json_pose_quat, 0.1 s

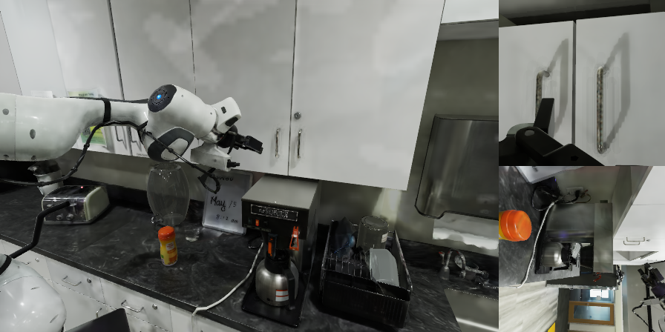R 603 -1 596, 84 24 -49, -27 96 1, 88. Camera 154 -624 778, 56 78 -30, 81 -58 0
{"arm": {"position": [0.603, -0.001, 0.596], "rotation": [0.501, -0.117, 0.854, 0.073], "gripper": 0.088}}

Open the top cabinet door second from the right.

{"arm": {"position": [0.615, -0.001, 0.603], "rotation": [0.515, -0.123, 0.845, 0.073]}}
